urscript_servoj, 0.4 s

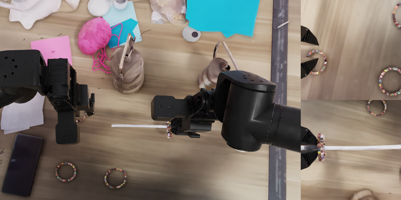R joints -101 -46 105 -126 -51 54 38, 359 -73 79, -5 30 -95, 99 17 0, 7. L joints -66 57 -76 -109 -21 -28 -83, 379 189 39, 0 -3 -100, -20 98 -3, 24. Camera 147 -30 974, 29 4 -96, 13 -99 0
servoj([-1.7592, -0.7967, 1.8366, -2.1920, -0.8962, 0.9450, 0.6580]) # right
rq_move(236) # right
servoj([-1.1507, 0.9864, -1.3184, -1.8977, -0.3608, -0.4827, -1.4518]) # left
rq_move(191) # left

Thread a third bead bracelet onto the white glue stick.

rq_move(255) # right
servoj([-1.1406, 0.9645, -1.3342, -1.8725, -0.3900, -0.4746, -1.4546]) # left
rq_move(189) # left
